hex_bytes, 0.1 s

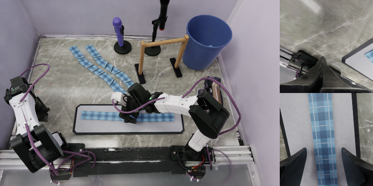R -19 936 399, -66 75 5, 10 2 100, 69. L -391 888 346, -11 99 11, 73 0 68, 0. Camera 980, 5 87 49, 100 -6 0

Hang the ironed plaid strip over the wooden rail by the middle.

80F7F981F8118047E6346800800800800800800FFF
